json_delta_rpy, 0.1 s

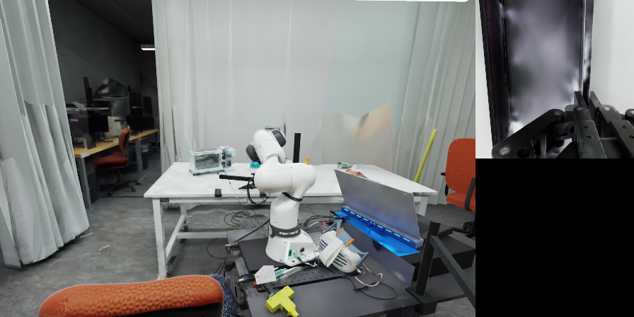R 744 -307 71, 18 -17 -97, -94 26 -22, 8. Camera -811 379 665, 95 -22 -22, -22 -98 0

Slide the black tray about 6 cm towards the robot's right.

{"arm": {"position": {"x": -3.6, "y": 1.3, "z": 0.0}, "grip": 0.00}}
